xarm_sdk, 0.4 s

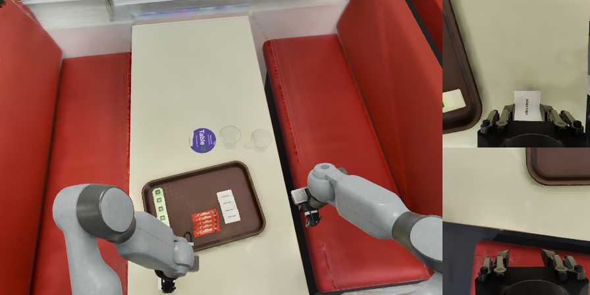R 487 -259 94, 0 0 -100, 95 30 0, 52. L 271 196 47, -5 18 -98, -99 -10 3, 42. Camera 61 -6 1308, 50 3 -87, 4 -100 -1
right.set_servo_cartesian([487.2, -258.9, 94.4, -180.0, -0.1, 107.6])
right.set_gripper_position(498)
left.set_servo_cartesian([270.7, 195.5, 47.3, 178.3, 10.7, -84.8])
left.set_gripper_position(399)

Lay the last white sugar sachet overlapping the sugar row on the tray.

right.set_servo_cartesian([487.1, -259.1, 94.3, -180.0, -0.2, 107.5])
right.set_gripper_position(509)
left.set_servo_cartesian([291.6, 173.8, 60.5, 177.4, 7.9, -102.8])
left.set_gripper_position(0)
